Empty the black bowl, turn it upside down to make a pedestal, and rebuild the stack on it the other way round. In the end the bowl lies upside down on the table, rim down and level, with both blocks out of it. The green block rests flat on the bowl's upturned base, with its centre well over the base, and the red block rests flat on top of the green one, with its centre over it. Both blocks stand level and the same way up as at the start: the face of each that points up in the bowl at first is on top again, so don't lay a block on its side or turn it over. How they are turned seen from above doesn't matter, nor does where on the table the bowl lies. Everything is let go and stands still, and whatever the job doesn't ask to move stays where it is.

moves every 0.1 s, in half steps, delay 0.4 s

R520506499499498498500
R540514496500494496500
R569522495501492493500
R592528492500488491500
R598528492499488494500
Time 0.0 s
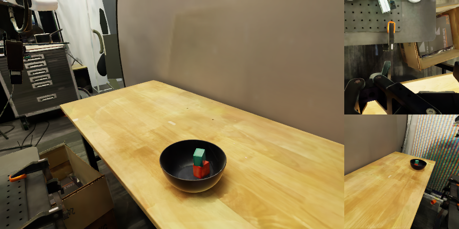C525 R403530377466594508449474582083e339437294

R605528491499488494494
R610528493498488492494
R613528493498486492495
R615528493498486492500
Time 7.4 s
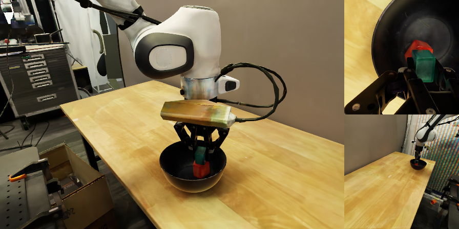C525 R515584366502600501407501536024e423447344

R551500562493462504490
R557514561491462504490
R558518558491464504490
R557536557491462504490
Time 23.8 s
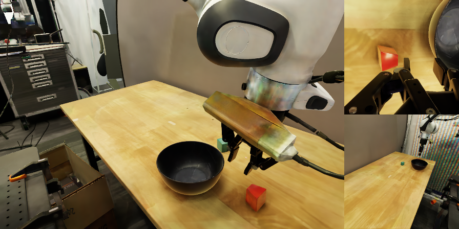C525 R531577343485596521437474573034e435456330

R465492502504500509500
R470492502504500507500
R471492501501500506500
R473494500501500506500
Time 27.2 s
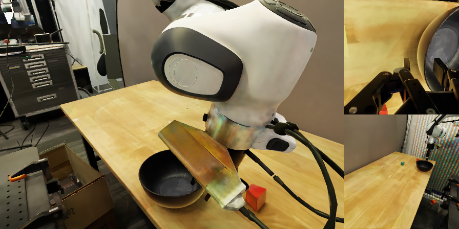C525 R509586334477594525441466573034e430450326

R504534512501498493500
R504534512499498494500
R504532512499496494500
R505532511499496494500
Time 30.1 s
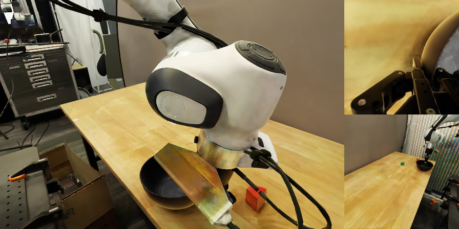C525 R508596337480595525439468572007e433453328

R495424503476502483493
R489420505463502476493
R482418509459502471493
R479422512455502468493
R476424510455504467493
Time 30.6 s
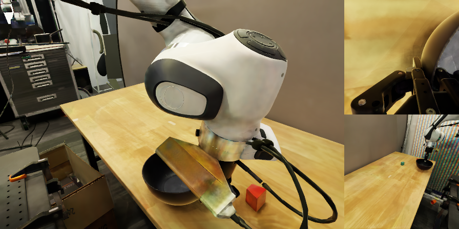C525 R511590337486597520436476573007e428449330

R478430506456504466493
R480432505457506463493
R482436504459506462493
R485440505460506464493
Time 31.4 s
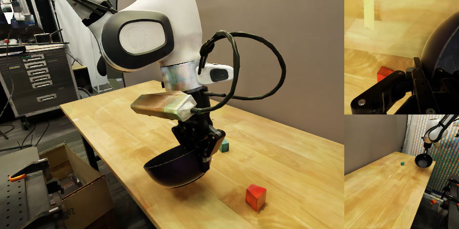C525 R511574341518596477436529571007e411438342

R498444501460506460493
R503442496457508459493
R508444494455506458493
R513446494455506458493
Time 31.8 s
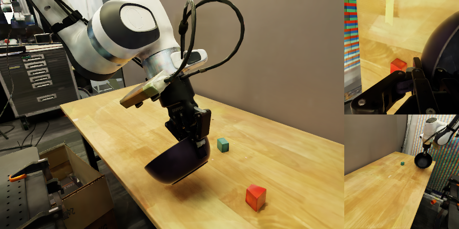C525 R511568344535585460443553562007e404436348

R517448494454506456493
R521446497453504454493
R527444500451504451493
R533442504450502449493
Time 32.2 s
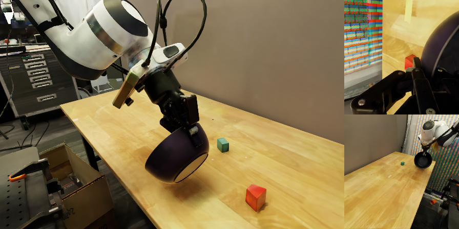C525 R509563346548568445454573550007e399437355

R535442507450500449493
R537446511450498449493
R534454515450498449493
R534460519449496447493
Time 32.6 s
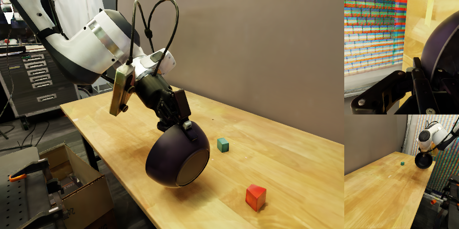C525 R507559346556547432468588534007e396441365

R532472524449496447493
R531480527449496447493
R529492528453496450493
R527498527460496455493
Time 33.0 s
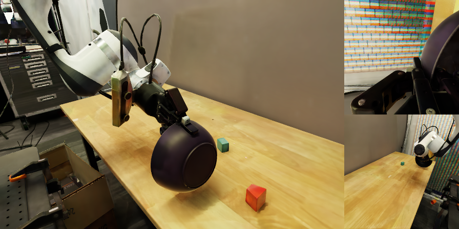C525 R508557346562517423486598511007e394454380

R523494524471496463493
R520492523480496469493
R517486521488498475493
R514486520492498479493
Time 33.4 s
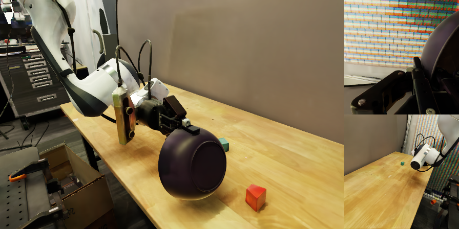C525 R510559347564493423501600491007e394467390

R511490517496498482493
R510496515498498483493
R509500513499498485493
R509500513502498486493
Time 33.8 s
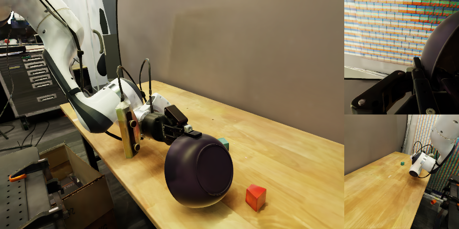C525 R511561348564481425508598482007e394479396

R508500512503498487493
R507498510504500489493
R507498510504500489493
R507498510505500488493
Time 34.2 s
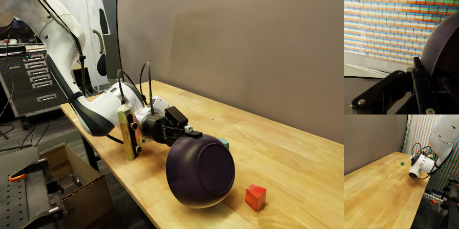C525 R511561349564478426510597480007e394482397

R507498510505498491493
R509498509505498491493
R508498507504498494493
R505498506
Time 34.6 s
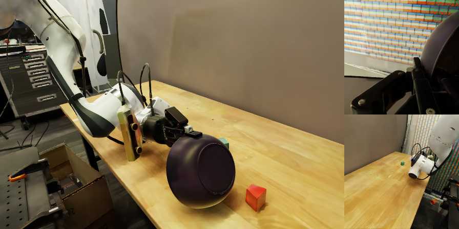C525 R511561349563477426511597480007e394482397

R504498503
hold
hold
hold
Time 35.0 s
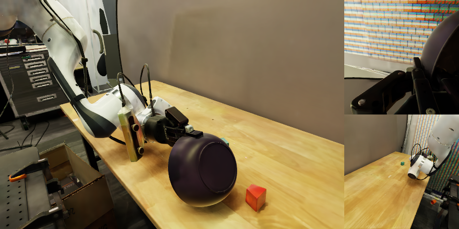C525 R512561350563477426515597482007e395483397

hold
R495498507498500501514
R489500514501500502510
R483502520506500508524
R479502521512500512516
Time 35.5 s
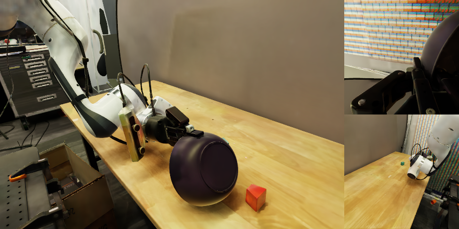C525 R512561350563477426515597482007e395483397

R478502518520502519528
R477504516531502527521
R475508508537504535527
R473512500541504542519
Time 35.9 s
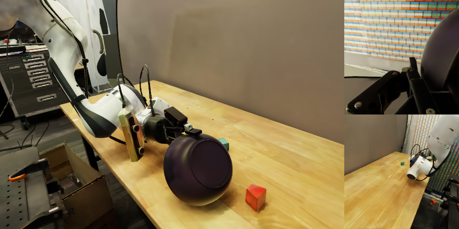C525 R511564353564478426514598484024e395482397

R474520493543504546528
R474526488544504548523
R471536492544504548524
R469544495543502546515
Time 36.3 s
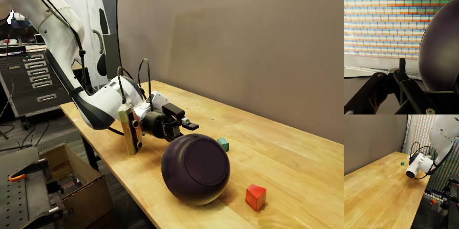C525 R511567357566496425505600499050e395474393

R461552506536500542507
R453556514532500538500
R449554518521500530500
R448552521513500522500
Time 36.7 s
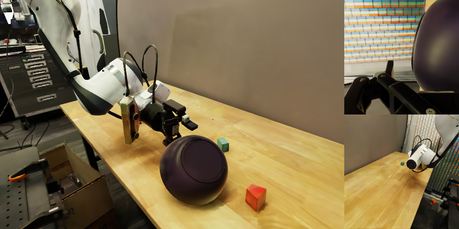C525 R510572358564524427487597520083e398463386

R452546521506500517500
R456544519503500514500
R461538517501500511500
R467534514498500510500
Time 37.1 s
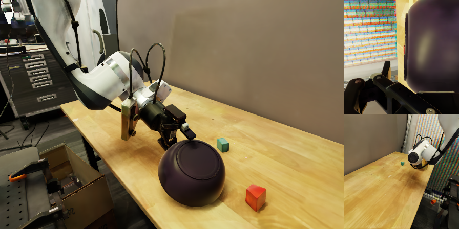C525 R507580361560541431476591533083e401458381

R472528511500498509500
R476522514500498509500
R475514517502500508500
R473510522504500507500
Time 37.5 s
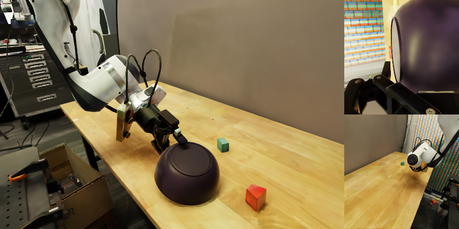C525 R501586365558544432473590535083e401459382

R468506529508500512500
R464502531511498517500
R468496525511498517500
R462476528516498523500
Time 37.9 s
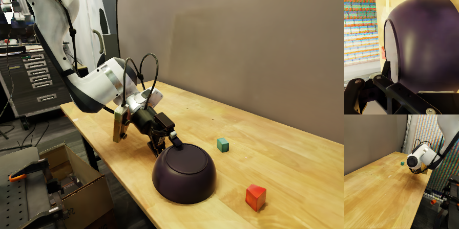C525 R498588368558546433472589537083e400459382

R454462529522498527500
R457464517520498526500
R462472503512498521500
R466486490506498517500
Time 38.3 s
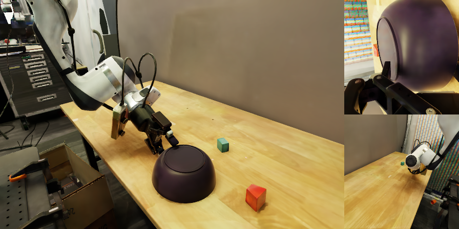C525 R496589374556552436469586541083e400457381

R469500486503498514500
R471506487500498513500
R472506489500498513500
R479502490501498511500
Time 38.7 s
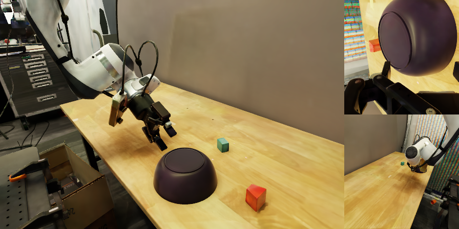C525 R494584377553559440465580548083e399452376

R487498495501498506500
R494496496
R499496498
hold
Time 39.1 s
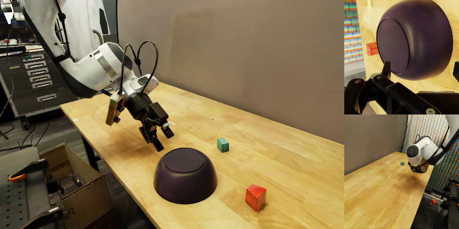C525 R491585376551562440460579548083e399450375

hold
R504502500
R504502500
R504502500
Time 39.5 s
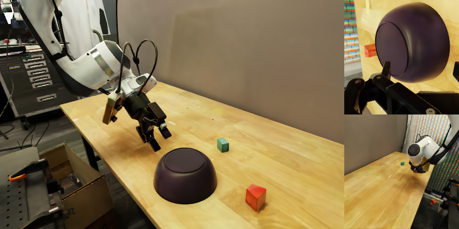C525 R490585376550563441459578548083e398449374

R504502500
R504502500
R504502500
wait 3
R504486503506502504500
R504470503512506507500
R514442506521510512500
R523418511530514516500
R543414519538516519493
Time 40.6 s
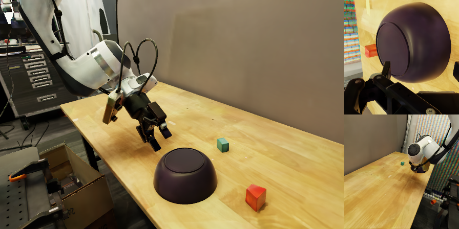C525 R490585376550563441459577548083e398448373

R559420524542516522493
R546444520530510516495
R553468525529510517500
R557490534531512518500
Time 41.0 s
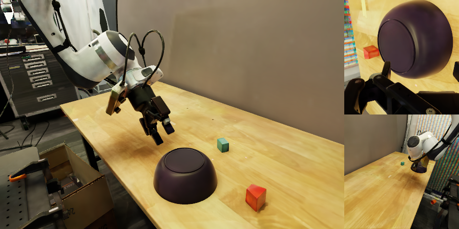C525 R494578377541573445459568560081e400445367

R545500533525510514500
R562504534525510514495
R570512539527512518495
R558516536522508514495
